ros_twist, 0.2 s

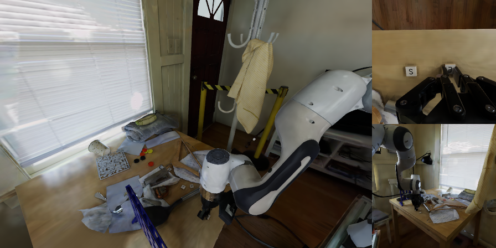R 387 457 13, -1 0 -100, -38 92 0, 17. Camera 171 703 659, 73 -44 -52, -50 -87 3

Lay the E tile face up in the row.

twist: {linear: {x: -0.001, y: -0.002, z: -0.001}, angular: {x: 0.00, y: 0.00, z: 0.00}}
gripper: {position: 0.000}
